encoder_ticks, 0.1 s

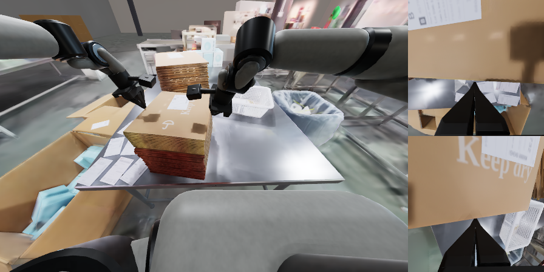R joints -84 38 -63 -129 48 75 -21, 428 23 243, 36 20 -91, 93 -6 36, 0. L joints -102 65 -93 -80 28 -9 -74, 473 308 247, 7 -24 -97, -99 14 -10, 0. Torso joints 517. Base. Camera 63 61 499, 69 0 -72, 0 -100 0
1097,2484,1331,586,2593,2899,1813,0,891,2789,985,1136,2362,1946,1210,0,517,0,0,2048

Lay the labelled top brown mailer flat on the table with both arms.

1067,2468,1308,619,2634,2877,1838,0,884,2788,978,1120,2362,1960,1216,0,517,0,0,2048
